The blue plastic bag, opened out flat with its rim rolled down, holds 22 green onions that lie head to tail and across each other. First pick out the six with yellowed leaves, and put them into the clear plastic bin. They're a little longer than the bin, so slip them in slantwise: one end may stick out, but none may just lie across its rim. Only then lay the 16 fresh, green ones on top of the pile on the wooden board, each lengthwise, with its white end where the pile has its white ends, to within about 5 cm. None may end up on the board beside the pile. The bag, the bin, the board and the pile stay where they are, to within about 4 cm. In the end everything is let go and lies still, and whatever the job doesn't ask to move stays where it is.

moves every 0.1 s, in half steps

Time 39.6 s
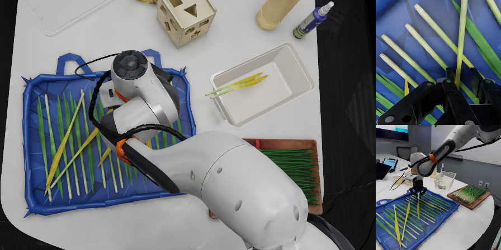C577 R488710299501600499585499447027e542583213

R500518506
R500518508
R500516508
R500516511
R498512513
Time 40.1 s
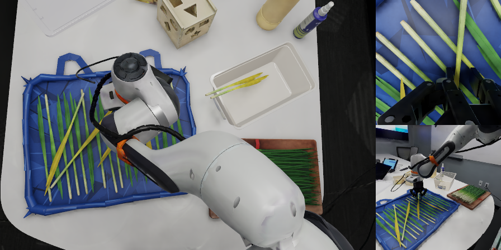C577 R489712298501600498585498448027e542584213

R500508514
R500508514
R500508514
R500508514
R498508513
R500500500500500500500
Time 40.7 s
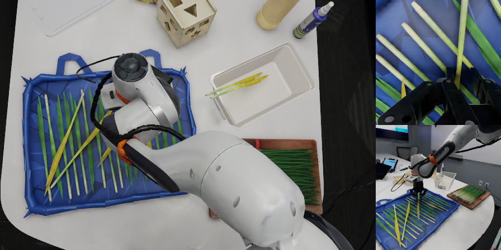C577 R489712298501600499585499447027e542584213

R500500500
hold
hold
R500500500500500500473
R500500500500500500473
R501500499500500500476
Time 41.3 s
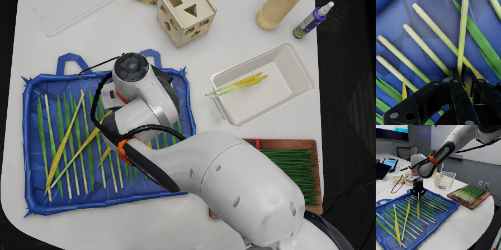C577 R489712299501600500585499447010e542584213

R500500497499500499487
R499500496499500499493
R500500494499500499494
R500500494499500499494
R500500494
R500500494
R500500494
R500488494
R500476494
R503444494499506501495
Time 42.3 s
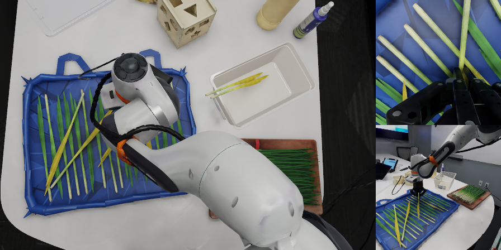C577 R489712299501600500585499447006e542583213

R507412496499512499495
R521380496500540497495
R536360494500566494495
R550364492500588494495
R561378486500600492495
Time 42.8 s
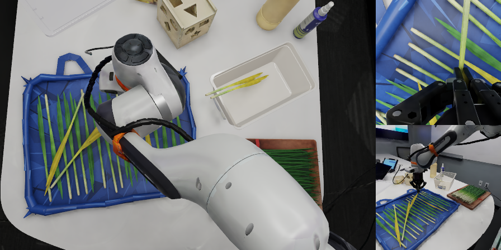C577 R492695302501600501563500423006e542576208

R566396482499608490495
R564408478498612489495
R562414478496614490495
R560414479496614490495
R560416482495614491495
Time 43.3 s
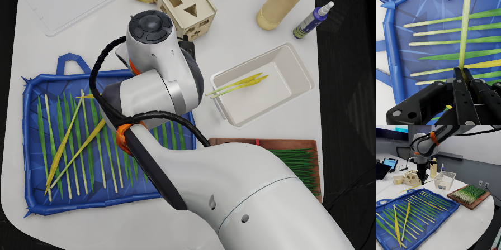C577 R503681302506600497497497400006e541568202

R561416486495614491495
R560420491493614493495
R560424493490614493495
R561430495489614494495
R560434496489614497495
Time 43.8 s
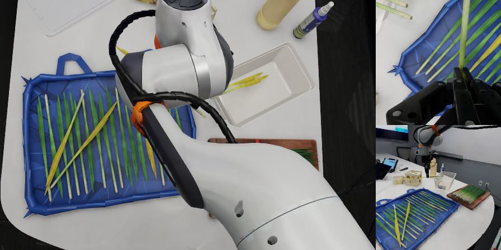C577 R515668302505599489431495428006e542565199

R561440498487614498495
R564444498487614498495
R567452498486612500495
R569458498486612502495
R574468497486614505495
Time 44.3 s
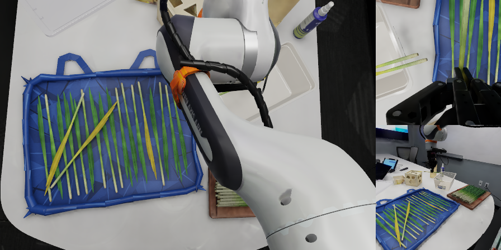C577 R528661304495598483401494492006e545565199

R578474498484614507495
R582484497484614509495
R584490498484614512495
R585502497485612514495
R586516496487612515495
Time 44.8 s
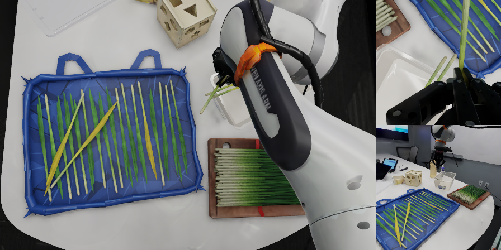C577 R545659307477596486421490561006e551565200

R578546495491598514495
R569568495494584514495
R554590496494554514495
R541604500494532514495
R535600508493516512495
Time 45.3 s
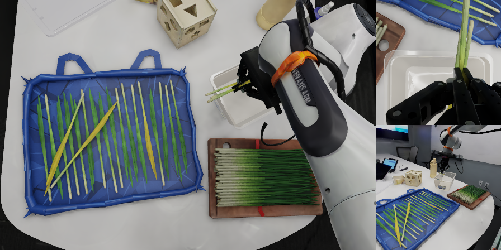C577 R559673307466594494454489588006e557567202

R532594517494508514495
R528574524494502514494
R526558531497498514494
R520544528497496514494
R515536522498496516494
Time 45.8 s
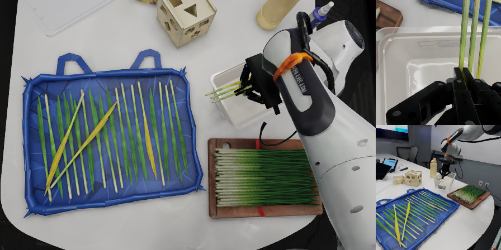C577 R566687310462592492458491590006e561577209

R504520516497496514494
R497508508498496513494
R491496505500496511494
R489490502500494511494
R487490498498494510494
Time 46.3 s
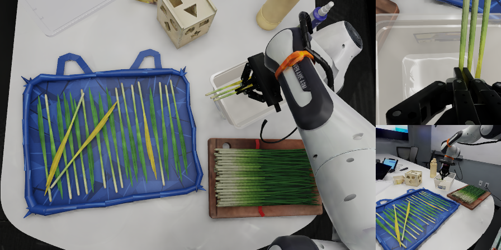C577 R567689312460591491458490590006e563581211

R489492497498496510494
R494496497500496508494
hold
hold
hold
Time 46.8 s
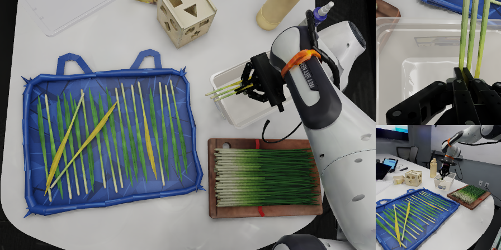C577 R567689311457590490457489590006e565582211

R496500501
R496498501
hold
hold
hold
hold
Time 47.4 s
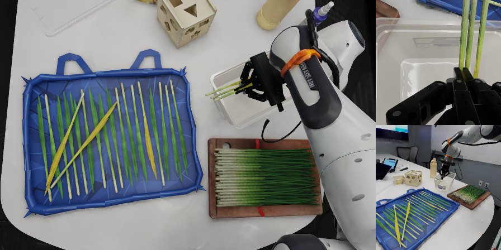C577 R566689312456589490457488589006e565582211

R500500497499502499521
R500500497499502499521
R495490494500502497520
R489482491500502494510
R472456482505502490500
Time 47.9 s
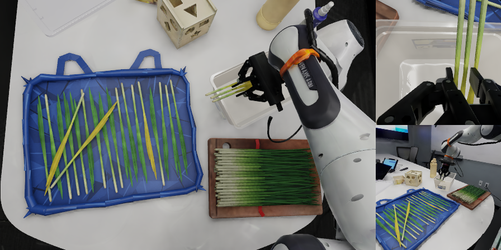C577 R565688312456590490456488589028e564581210

R460430472506502486500
R434414455508498482500
R414406441508496479500
R389414423506492478500
R371424409505488476500
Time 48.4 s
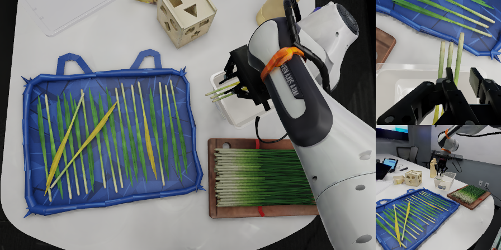C577 R549673308463592491451488586028e555569203

R359442402505484476500
R352454400508484476500
R349480400509482478500
R348498402511482479500
R350522405511482479500
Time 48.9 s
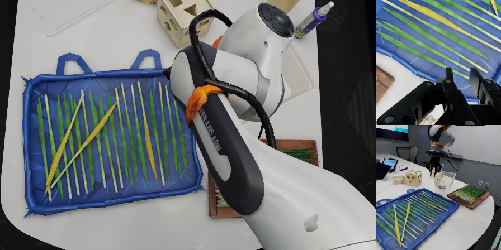C577 R517667294474596489439492579028e543557190

R354538409511482479500
R357552415512482481500
R360558420513482482500
R361562425513482482500
R359562429515482484500
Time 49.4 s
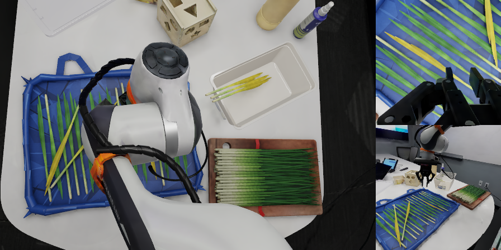C577 R486676278485598489428497570028e533555186

R356566434515482484500
R353572437516482485500
R352574441515482486500
R349576444515482486500
R356576451515482489500
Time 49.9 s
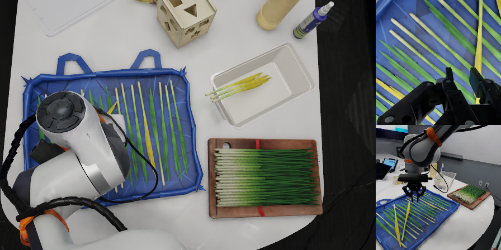C577 R458689263496600493420501560027e521560186

R360574461515484489500
R393584480513488493500
R422594496510492496500
R457586513510496499500
R481576523508498500500
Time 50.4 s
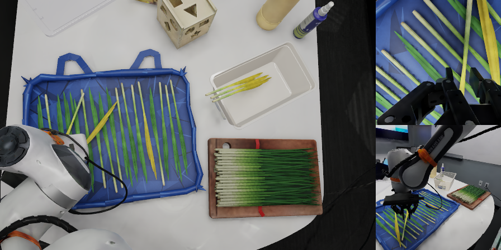C577 R442704256500600496416502554028e510569189

R491546525508500500500
R494522522507500502500
R491504517507500502500
R490496515507498502500
R493496512507498502500
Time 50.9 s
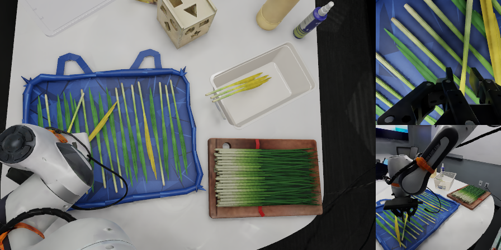C577 R442708258500600497416502554028e508572191

R494498511507498502500
R496500507
R497500503
hold
R500502497
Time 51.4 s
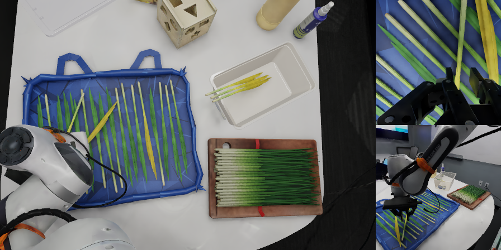C577 R441708259500600499416500554028e508572191

R502502496
R502502496
R503502497
R503500497
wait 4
R499502501
R496506504
R496508504
R496514504
R496518504
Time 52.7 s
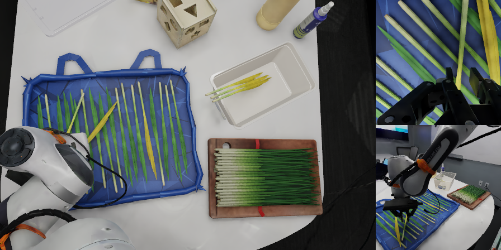C577 R441709259500600499416500554027e508573191

R496520504
R496520504
R497520506
R497518506
R497516506
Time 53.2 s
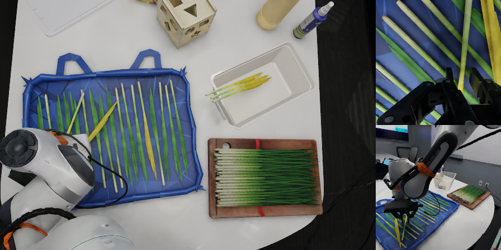C577 R441712258499600499416500554027e507574192

R497512506
R497508506
R496506507
R496504507
R496504507
R496504507
R496504507
R496504507
R497504506
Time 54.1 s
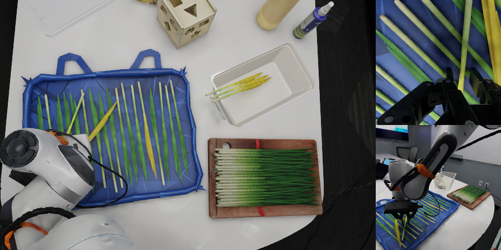C577 R441713259499600500416500554027e507575192

R498504504
R499504501
hold
hold
R500502500499500499473
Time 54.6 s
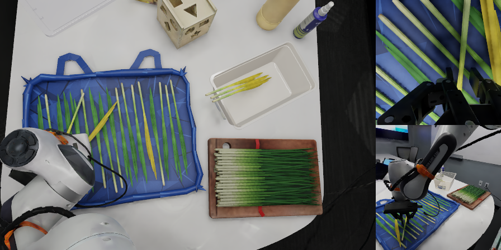C577 R440713259499600500416500554026e506575192

R500502500499500499473
R500502500499500499476
R503504497499500499487
R504504496499500499493
R504504496499500499494
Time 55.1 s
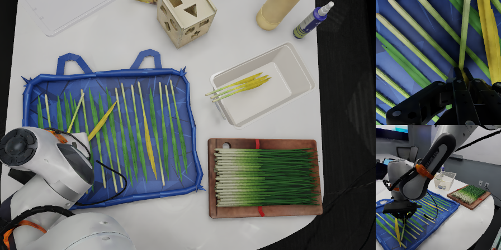C577 R440713260499600500416499554006e507575192

R504504496499500499494
R504502496
R504502496
R504502496
R504490496
R504478496
R510446496
R514414498
R546380509496506501494
R580356515493510501494
R622348525490514504494
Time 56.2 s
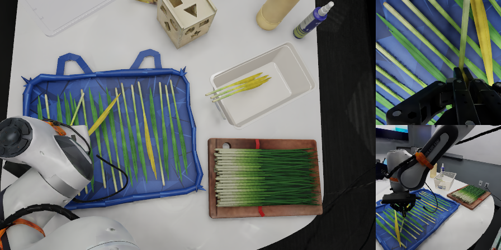C577 R444701265500600500418500557006e511570190

R653354526487514507494
R671362521485514511494
R672370517484514512494
R671378513484514512494
R665386512485514514494
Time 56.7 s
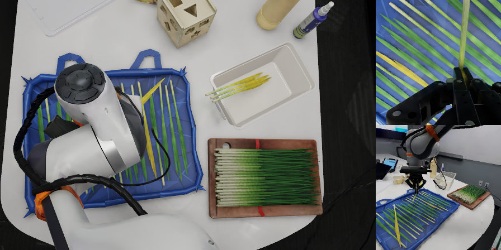C577 R474679277496600494426501567006e526558187

R664400514487514515494
R664412517487514515494
R668430521488514517494
R669444525488514517494
R664460532488516519494
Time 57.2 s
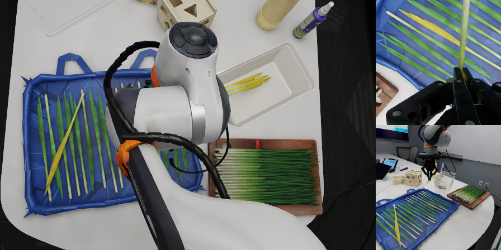C577 R508668286490599489436502576006e538554185

R663472539488516519494
R658490546489516521494
R654506553491516520494
R651524559491514520494
R649534563491514522494
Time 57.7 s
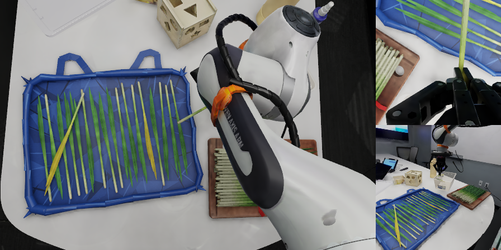C577 R542669295481597486447502585006e547559193

R635548565491512522494
R624558565491510525494
R592560557492504524494
R562558549494500525494
R534548542496498523494
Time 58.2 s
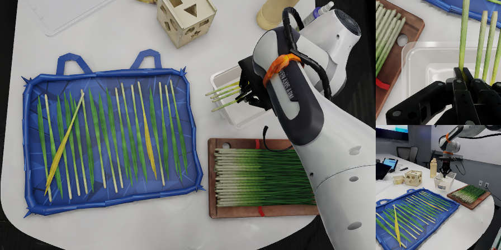C577 R566682303472594482454504589006e557573206

R517538536498496521494
R507526531499496520494
R505518526499496520494
R499504520501496518494
R494492514501496516494
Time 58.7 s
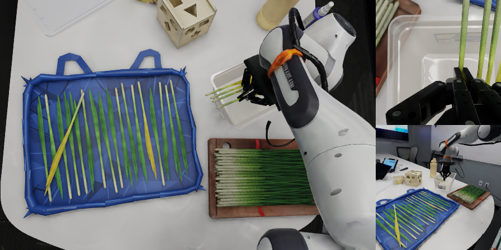C577 R570691306468592478454504589006e561584213

R488482511502496514494
R487480509504496513494
R486478505504496513494
R486478502504496513494
R490480501504498510494
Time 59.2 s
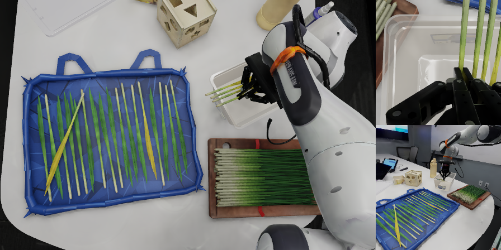C577 R569690308465591479453502588006e562586214

R494486500503498509494
R496490498
R496492496
R497496497
R497498497
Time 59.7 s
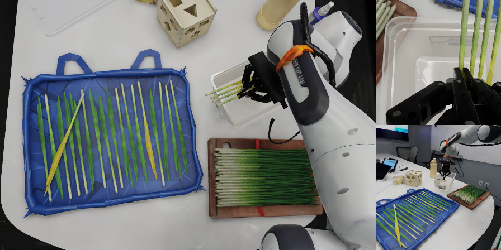C577 R569689308462590479452500588006e563586213

R497498497
R499498496
R500498497
R500500494
R500500494
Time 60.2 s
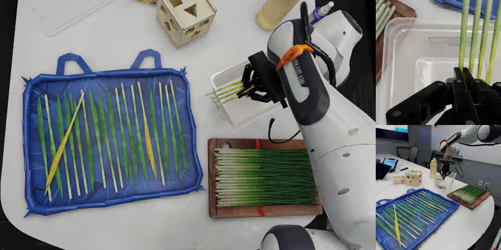C577 R568688308462590479452499588006e563585213

R500502494
R500502494
R500502494
hold
hold
hold
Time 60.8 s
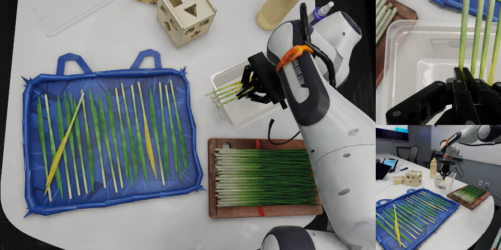C577 R568688307462590479452500588006e563585213

hold
R503502503
R504502504
R504502504
R504502504500502497521
R503502503501502499521
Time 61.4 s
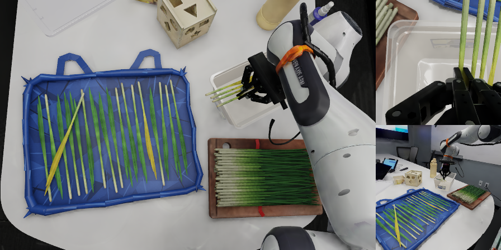C577 R568688307462590479452500588012e563584213

R496492501502502496520
R489482497503502494509
R472456488505500490500
R455434479507500488500
R427418469508492485500
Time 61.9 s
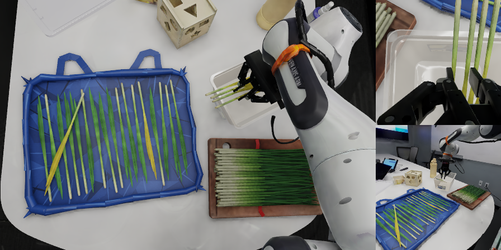C577 R564683307465592481451499587027e559579210

R405410460508486485500
R374418453508474485500
R354428453508468485500
R340444452510462485500
R332456455510458485500
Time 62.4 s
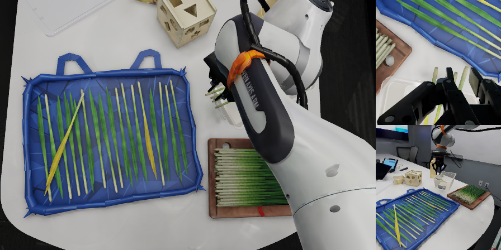C577 R539668301477595480435500576027e547565200

R329480458512458486500
R329498460512458489500
R333524465512464489500
R336540468513468491500
R338554471515472489500
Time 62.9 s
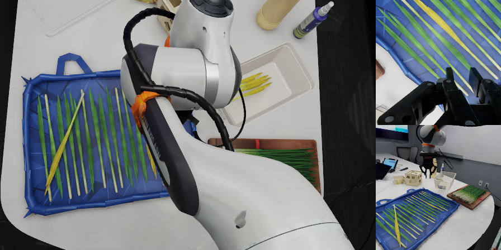C577 R504669293488598482418500557027e536561194

R338560473514474492500
R337564478514476492500
R336570483514476492500
R335576488514478492500
R333580489514478492500
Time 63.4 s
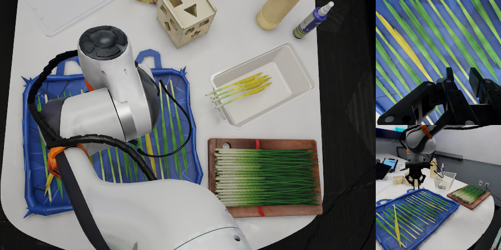C577 R473680284495599489409500542027e524564193

R329580493514478495500
R326578499514480495500
R333578506514482498500
R341578509514482498500
R378590519510488499500
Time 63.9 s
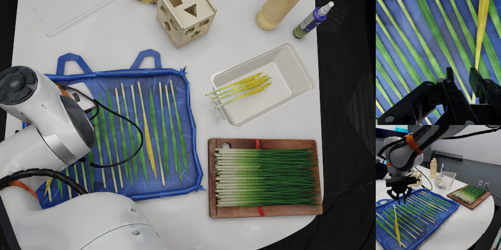C577 R444693278500600496404501528027e511574195

R410602524507492499500
R448596532
R472584534
R483556535
R488530531
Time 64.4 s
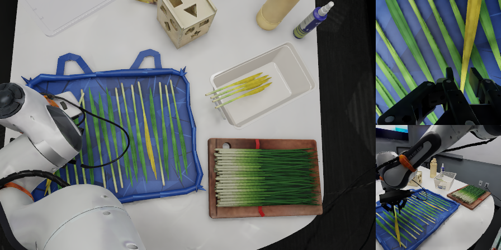C577 R436707277501600498403501524027e504584198

R489512529
R491504528
R492504524
R494508522
R495510518
